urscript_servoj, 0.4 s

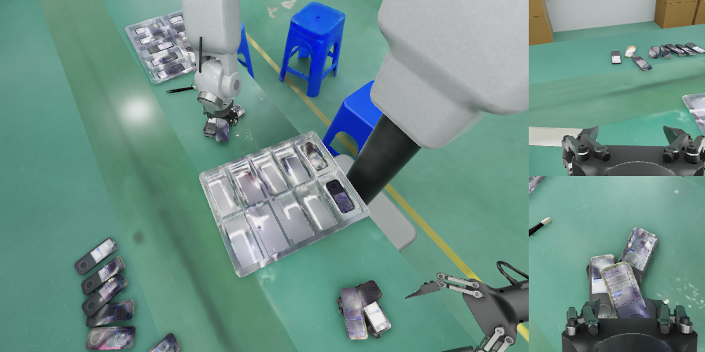R joints 45 57 -136 101 -59 41 -28, 345 -397 62, -7 -42 -91, -66 70 -27, 64. L joints 116 -69 -71 -135 -24 33 31, 297 332 237, 78 -22 -59, -26 -96 1, 89. Camera 522 177 755, -25 -40 -88, -85 52 0
servoj([0.7886, 0.9962, -2.3775, 1.7682, -1.0291, 0.7210, -0.4802]) # right
rq_move(72) # right
servoj([2.0253, -1.2008, -1.2413, -2.3596, -0.4145, 0.5821, 0.5489]) # left
rq_move(0) # left

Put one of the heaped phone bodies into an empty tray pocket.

servoj([0.7527, 1.1385, -2.5086, 1.8748, -1.2788, 0.5663, -0.4863]) # right
rq_move(75) # right
